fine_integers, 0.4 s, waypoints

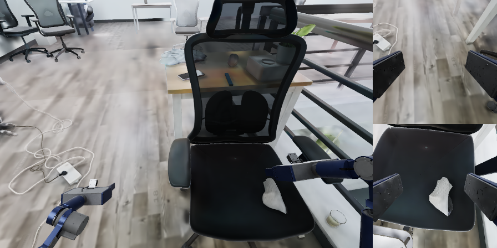R 511 -347 661, 58 10 -81, 16 -99 -1, 86. L 570 386 463, 73 1 -68, 2 -100 1, 86. Base. Camera 112 -2 1210, 78 0 -63, 0 -100 0
51052,-34738,66088,-29259,-2345,-9432,8600,57006,38643,46297,-28814,-361,-12468,8600,0,0,0

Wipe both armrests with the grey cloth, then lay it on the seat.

49552,-36578,54744,-29545,-1933,-9516,8600,57000,38627,46292,-28818,-366,-12465,8600,0,0,0
